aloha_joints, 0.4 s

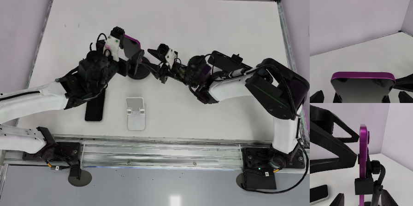R joints 53 118 55 64 -12 -3, 303 58 190, 42 91 1, 90 -42 6, 45. L joints -51 76 40 21 -24 -5, 312 126 242, 87 -43 -24, -45 -89 -4, 95. Camera -143 17 886, 37 2 -93, 3 -100 -1
[-0.888, 1.329, 0.693, 0.363, -0.425, -0.083, 1.00, 0.920, 2.055, 0.967, 1.111, -0.207, -0.059, 0.48]

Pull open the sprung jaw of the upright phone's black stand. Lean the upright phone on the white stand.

[-0.866, 1.392, 0.719, 0.410, -0.399, -0.075, 1.00, 0.929, 2.090, 1.022, 1.088, -0.178, -0.069, 0.48]
